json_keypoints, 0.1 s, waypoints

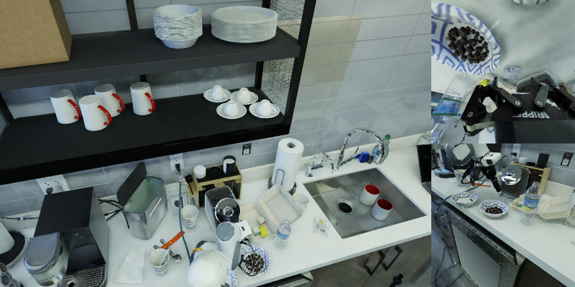R 662 -289 64, 40 -32 -86, 63 78 0, 88. Camera -65 18 1287, 75 -20 -63, -26 -97 0
{"arm": {"points": [613.3, -249.7, 166.7, 627.6, -330.8, 63.9, 695.6, -246.4, 64.0]}}

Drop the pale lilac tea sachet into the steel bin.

{"arm": {"points": [620.2, -250.4, 164.0, 635.8, -332.6, 62.3, 703.8, -248.2, 62.2]}}
